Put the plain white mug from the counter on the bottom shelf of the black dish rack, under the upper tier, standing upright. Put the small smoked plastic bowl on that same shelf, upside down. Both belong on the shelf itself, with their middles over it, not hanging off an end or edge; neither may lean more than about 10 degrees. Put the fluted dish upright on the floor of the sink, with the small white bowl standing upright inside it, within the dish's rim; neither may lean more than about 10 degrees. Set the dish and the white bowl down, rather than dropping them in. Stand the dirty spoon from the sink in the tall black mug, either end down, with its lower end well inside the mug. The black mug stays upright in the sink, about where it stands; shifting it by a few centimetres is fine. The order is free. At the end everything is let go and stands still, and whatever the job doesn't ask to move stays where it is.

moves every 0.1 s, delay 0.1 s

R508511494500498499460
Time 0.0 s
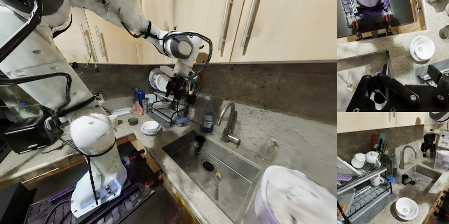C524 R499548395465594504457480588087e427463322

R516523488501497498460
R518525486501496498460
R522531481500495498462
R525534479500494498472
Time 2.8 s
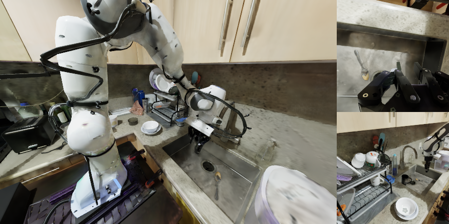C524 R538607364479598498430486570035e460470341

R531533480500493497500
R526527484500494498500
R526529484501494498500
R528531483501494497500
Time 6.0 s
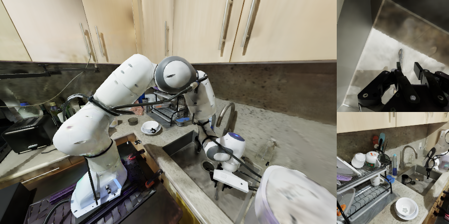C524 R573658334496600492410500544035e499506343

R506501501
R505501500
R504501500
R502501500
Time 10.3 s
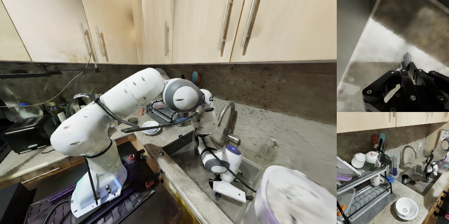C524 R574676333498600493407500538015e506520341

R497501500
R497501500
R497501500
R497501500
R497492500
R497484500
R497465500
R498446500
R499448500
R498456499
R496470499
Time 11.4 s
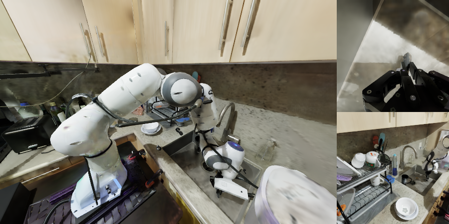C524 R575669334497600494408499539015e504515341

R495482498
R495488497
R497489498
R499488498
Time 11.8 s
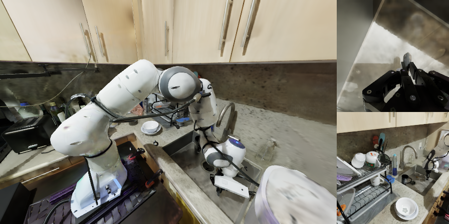C524 R574665334496600495408499539015e503512341

R501489499
R501492500
R500496499
hold
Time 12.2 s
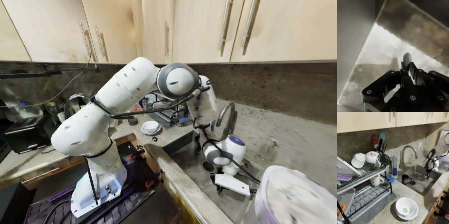C524 R574662334497600494408500538015e501510341

R500503499
R500503499
R501503500
R502503500
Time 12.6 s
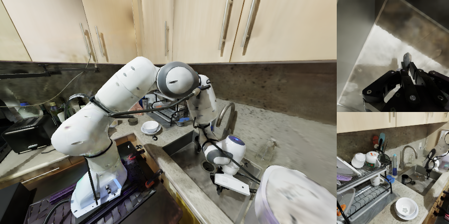C524 R573662333497600493408499538015e501509341

R502503500
R502503500
R502502500
R502502500
R502502500
R502502500
R502502500
R502502500
R503502500
R503501501
R502501501
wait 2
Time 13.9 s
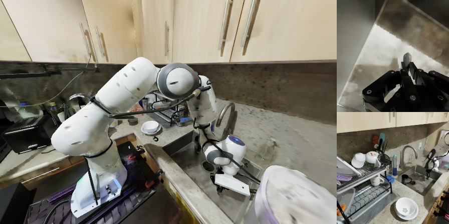C524 R574663333497600493408500538015e502510341

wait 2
R498494504503504501490
R496489509505507502490
R492481516509514505490
R489472522512518507490
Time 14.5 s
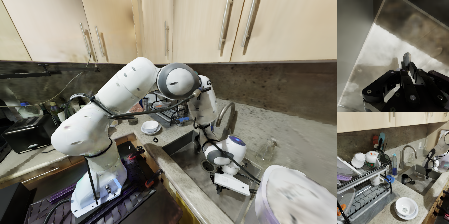C524 R574663334496600495409498542015e502509340

R487464526514522509490
R486459528514523509490
R484458529514523510490
R483459530514523510490
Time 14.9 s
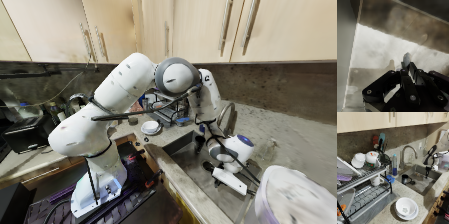C524 R572656340488599508420486558015e500505337

R482460530514523511490
R481461530514524511490
R480461530514524512490
R480461530513524512490
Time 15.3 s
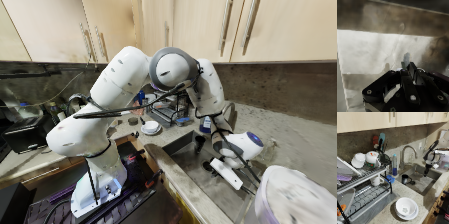C524 R569646348482596523438471572015e497500333

R479461530513523513490
R479460531513523513490
R478460532513523513490
R478459532513523513490
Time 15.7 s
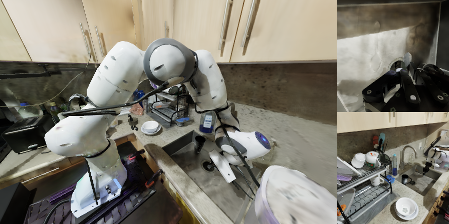C524 R566637356477589539460455580015e495496331

R478459531512523513490
R477458531512523514490
R477458532513523514490
R477458532513523513490
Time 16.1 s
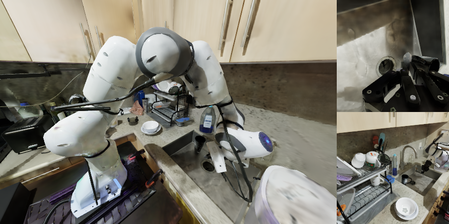C524 R563628364476581554485442580015e492492329

R478458532513523513490
R478458532513523513490
R479457532513523514490
R479457531513522514490
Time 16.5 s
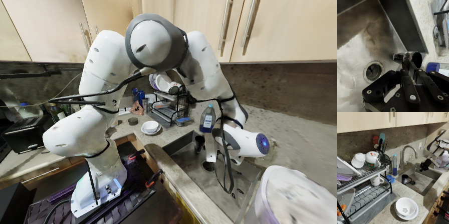C524 R560618374480570568510432573015e488487328

R481458530513522514490
R482459530512522515490
R484459529512523515490
R485460529512523516490
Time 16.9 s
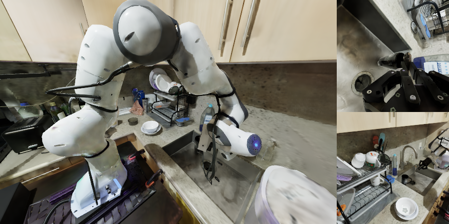C524 R557608383486559580534427559015e483483327

R486460528512522516490
R487461526511522516490
R489462525511521516490
R490463524511521516490
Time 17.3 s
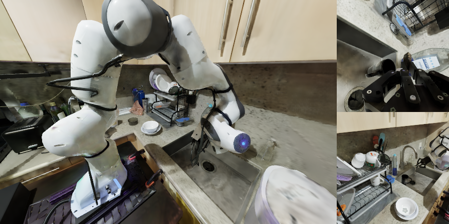C524 R557598392495548588556428542015e478479328

R491465523511520516490
R492466522511520516490
R493468522511519516490
R494469521512519516490
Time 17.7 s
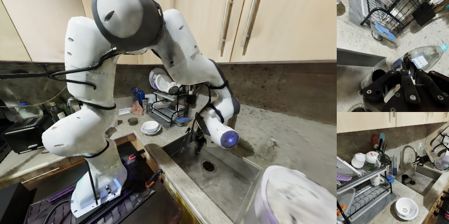C524 R557589400506537593572435522015e473476329

R495471521512518516490
R496473521512517516490
R497475521513516517490
R498477520514516517490
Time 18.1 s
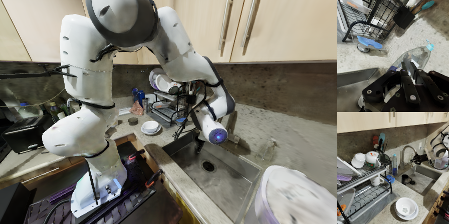C524 R559581408516527595583445501015e470474331

R499482519514514518490
R500486517514513518490
R500491514512511516490
R501496511511509515490
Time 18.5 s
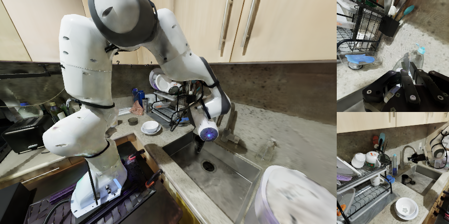C524 R561575414524516596590460484015e469474332

R502502509510507513490
R503506508509506512490
R505511507508506512490
R508514507507505512490
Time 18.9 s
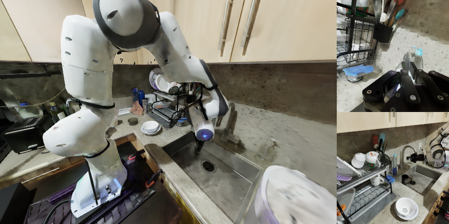C524 R561573417528510596593472476015e471474333

R510517508507504511490
R512519508507503511490
R513522507507503511490
R513524507506503511490
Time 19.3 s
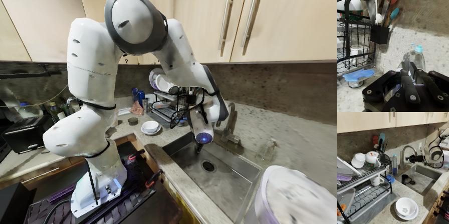C524 R564576419528507596595483473015e475477333

R513526507506503510490
R513527506506503510490
R511528506505503509490
R510527505504503508490
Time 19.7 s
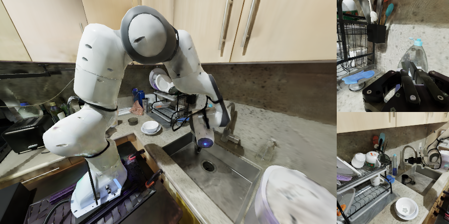C524 R567582421528504596596492472015e482482333

R508524504503503506490
R506520503502503505490
R505518502502502504490
R503516501501502503490
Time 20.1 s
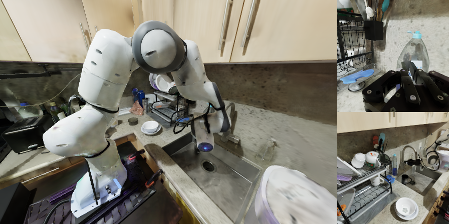C524 R568588422529503596596497471015e487487333

R503516501501502503490
R502516500501502503490
R501516500500502503490
R501513500
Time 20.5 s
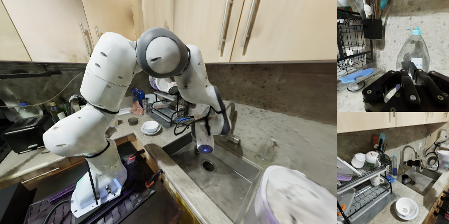C524 R569590422529502596596499471015e489489333

R500510500
R500508500
R499507499
R499507499
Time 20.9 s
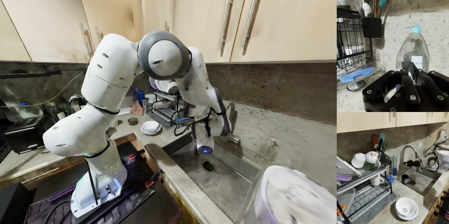C524 R570592422529502596596500471015e490490333

R499507499
R499506500
R498504500
R498502500
R498501499
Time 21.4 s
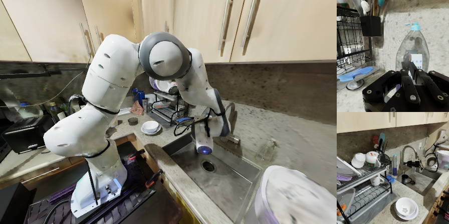C524 R570593422530503595595501470015e490491334

R498500499
R498499498
R499499499
R499498499
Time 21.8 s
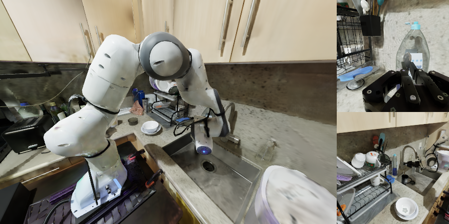C524 R570594422531503595595501469015e490491334

R499498499
R499498499
R499498499
R499498499
R500498499
R500498499
R500498499
R499498499
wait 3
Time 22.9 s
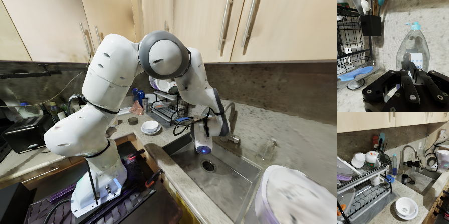C524 R569593422530503595595501469015e490490334

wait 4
R500513501
R499525500
R499538500
R500548500
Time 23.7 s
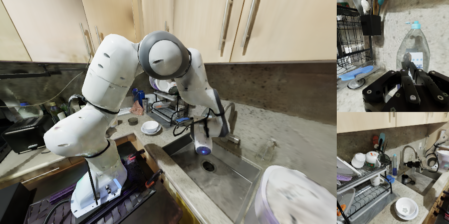C524 R569595422531504595595502469015e491491334

R501553501
R503555502501499497490
R505555503501499496490
R505555504501499496490
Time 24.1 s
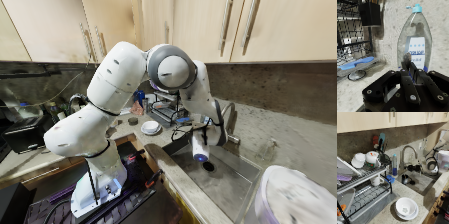C524 R567607420532504595595504468015e496498334

R504542505500498496490
R503539506500498496490
R503535507500497496490
R502534507499497496490
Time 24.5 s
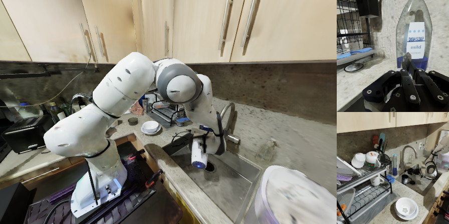C524 R568617419533503594594504467015e501507333

R501530506499497496490
R500528506499497496490
R499525506499497496490
R499523505499497496490
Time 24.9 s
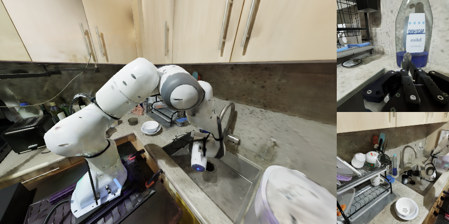C524 R568623419533503594594504467015e503511334

R499523505499497496490
R499522505499497496490
R498522505500497496490
R498521505500497497490
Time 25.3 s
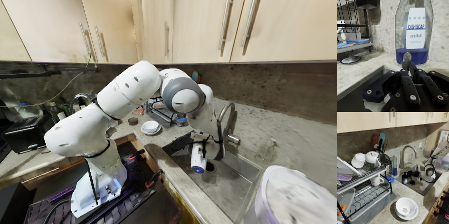C524 R568626419533503594594504467015e505514334

R498519505499496497490
R498516505499496496490
R498513506499496496490
R498512506499497496490
